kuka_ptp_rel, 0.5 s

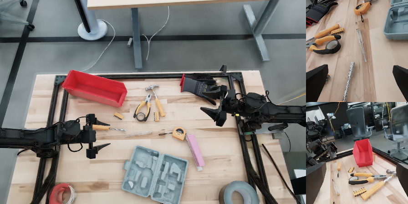R joints -9 2 1 2 12 13, 75 -230 197, 36 93 2, 91 -35 -23, 80. L joints 4 43 1 16 -2 22, 22 197 80, 9 -89 -44, -94 8 -35, 80. Camera -323 53 1052, 44 -7 -89, -14 -99 1

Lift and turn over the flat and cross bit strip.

L: PTP_REL {A1 0.68, A2 4.47, A3 6.62, A4 -6.46, A5 -0.85, A6 1.60}
